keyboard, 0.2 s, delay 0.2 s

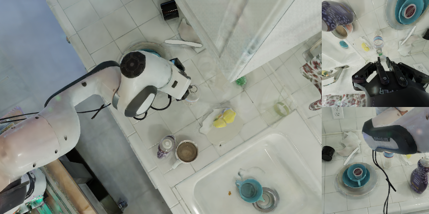R 85 1208 296, 46 88 8, -16 0 99, 25. Camera 1470, 0 98 18, 100 0 0

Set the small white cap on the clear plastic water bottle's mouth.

> x25
